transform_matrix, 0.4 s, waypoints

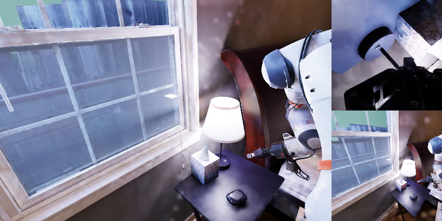R 340 -394 141, 81 30 -50, 10 77 63, 0. Camera 110 353 728, 70 -60 -39, -68 -72 -9
matrix: -0.575 0.103 0.811 0.340 0.563 0.769 0.302 -0.394 -0.593 0.631 -0.501 0.141; gripper: 0.000

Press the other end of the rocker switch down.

matrix: -0.319 0.385 0.866 0.429 0.899 0.412 0.149 -0.401 -0.299 0.826 -0.477 0.085
